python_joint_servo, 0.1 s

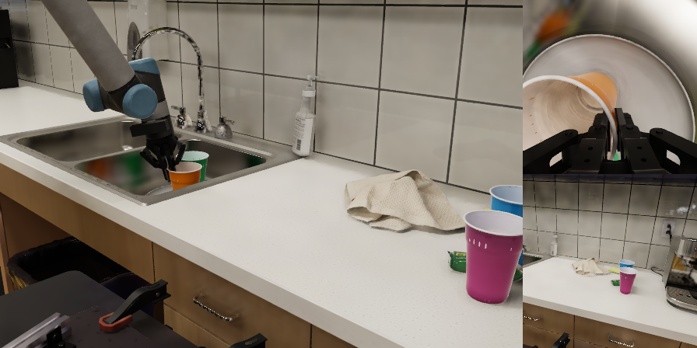R joints -187 -60 119 -157 -97 133, 558 34 -23, 13 -14 -98, -63 76 -19, 6. Camera -258 -1106 429, 68 67 -31, 70 -71 0
arm.servo_j([-3.265, -1.055, 2.078, -2.740, -1.699, 2.316])
arm.gripper.move(0.006)

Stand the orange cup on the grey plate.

arm.servo_j([-3.264, -1.055, 2.079, -2.741, -1.699, 2.317])
arm.gripper.move(0.022)
